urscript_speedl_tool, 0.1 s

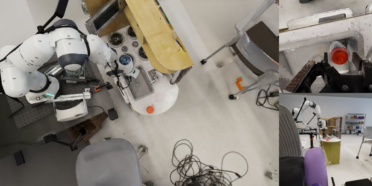R -84 1351 407, -2 100 0, -25 0 97, 56. Camera 1375, 0 98 20, 100 0 0

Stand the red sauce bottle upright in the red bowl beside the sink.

speedl(in_tool([-0.002, 0.000, -0.003, 0.00, 0.00, 0.00]), a=5)
rq_move(93)
